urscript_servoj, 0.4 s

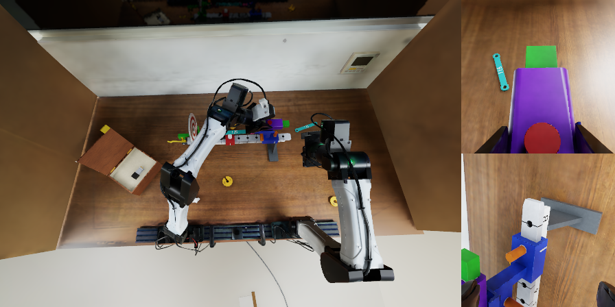R joints 0 69 80 -69 0 86, 291 -249 292, 54 0 -84, -84 -10 -53, 69. L joints -31 121 116 -40 48 40, 399 -132 272, 3 -88 -48, -100 -1 -3, 38. Camera 40 22 909, 35 0 -94, -3 -100 -1
servoj([-0.0035, 1.2040, 1.4016, -1.2012, -0.0004, 1.4969]) # right
rq_move(66) # right
servoj([-0.5490, 2.1054, 2.0299, -0.7037, 0.8291, 0.6964]) # left
rq_move(149) # left

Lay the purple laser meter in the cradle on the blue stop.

rq_move(64) # right
servoj([-0.5487, 2.0807, 1.9778, -0.6806, 0.8245, 0.6831]) # left
rq_move(184) # left
